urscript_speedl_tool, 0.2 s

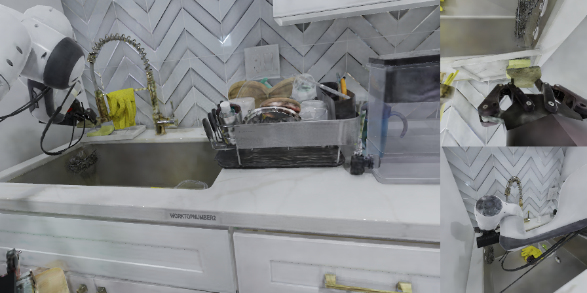R -590 211 1117, 6 69 72, -97 -14 21, 57. Camera 298, -3 32 95, 99 11 0

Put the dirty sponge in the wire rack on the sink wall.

speedl(in_tool([0.071, 0.030, -0.086, -0.14, 0.24, 0.63]), a=5)
rq_move(205)
